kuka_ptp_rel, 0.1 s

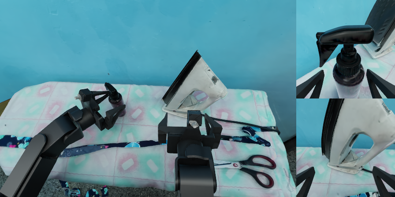R joints 1 4 -1 -114 -5 0 42, 449 -213 128, 95 2 -32, 2 -100 0, 99. L joints 18 -5 -18 81 13 -26 -20, 523 7 80, 72 -66 -21, -67 -74 -1, 74. Camera 239 -159 560, 52 10 -85, 8 -99 -7

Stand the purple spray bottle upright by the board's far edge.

L: PTP_REL {A1 -0.05, A2 -0.01, A3 0.02, A4 0.05, A5 0.02, A6 0.02, A7 0.01}
L: GRIP(73.2)
